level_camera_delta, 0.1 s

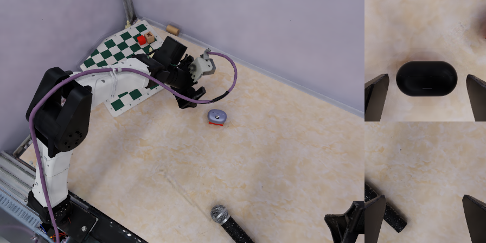R 333 482 7, 0 72 69, 100 3 -4, 87. L 36 698 411, 66 73 16, 27 -2 -96, 86. Camera 753, 1 92 40, 100 -1 0

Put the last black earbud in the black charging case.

R500500500500500500500 L491437500502498499501
